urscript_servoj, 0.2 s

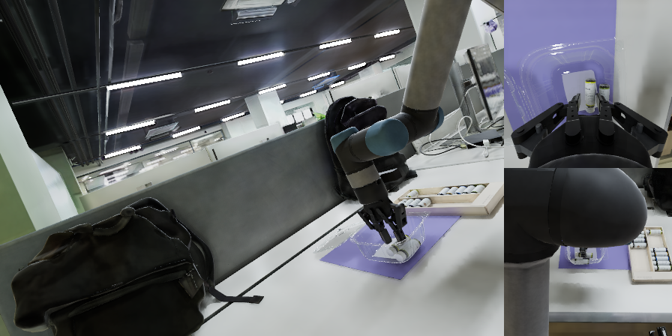R joints -193 -62 116 -138 -91 81, 516 11 41, -12 1 -99, -99 8 12, 34. Camera 71 598 381, 86 -51 -5, -49 -79 -37
servoj([-3.3720, -1.0748, 2.0273, -2.4042, -1.5894, 1.4182])
rq_move(153)

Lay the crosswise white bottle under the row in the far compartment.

servoj([-3.3718, -1.0527, 2.0309, -2.4234, -1.5887, 1.4184])
